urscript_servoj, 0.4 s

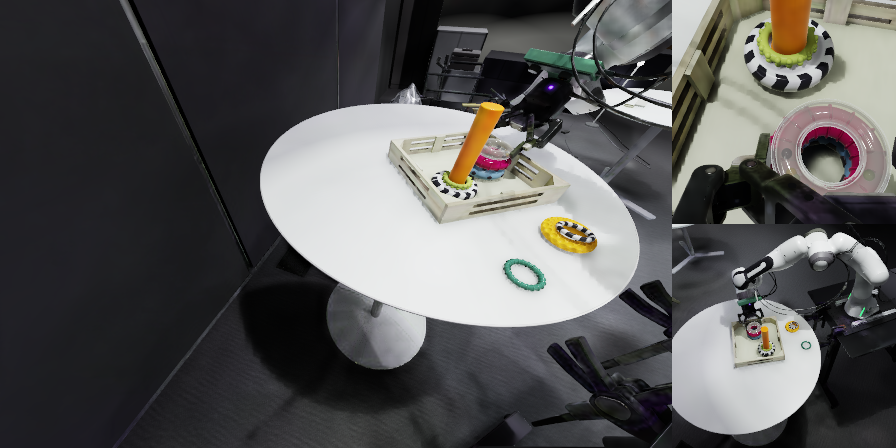R joints -11 54 -13 -80 54 102 43, 659 -81 73, 0 71 -71, 100 -1 0, 88. Camera 344 496 350, 62 -30 -72, -42 -91 1
servoj([-0.1975, 0.9418, -0.2302, -1.3928, 0.9470, 1.7849, 0.7481])
rq_move(0)

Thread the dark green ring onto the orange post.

servoj([-0.2375, 0.9649, -0.2447, -1.3318, 0.9331, 1.7279, 0.7466])
